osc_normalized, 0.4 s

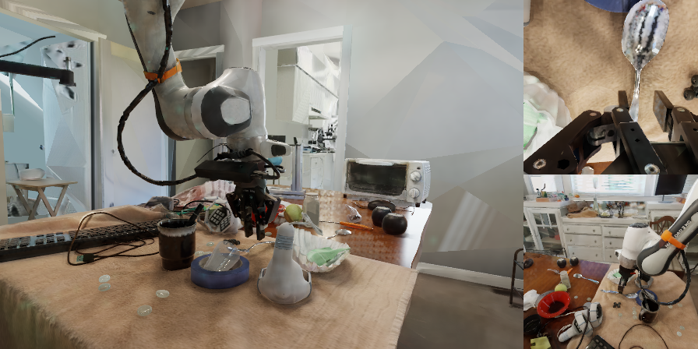R 593 87 52, 16 2 -99, -20 98 -1, 27. Camera 176 -395 244, 67 74 -9, 75 -67 3

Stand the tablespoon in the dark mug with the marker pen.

[0.017, 0.005, -0.032, 0.000, 0.000, 0.000, 0.38]
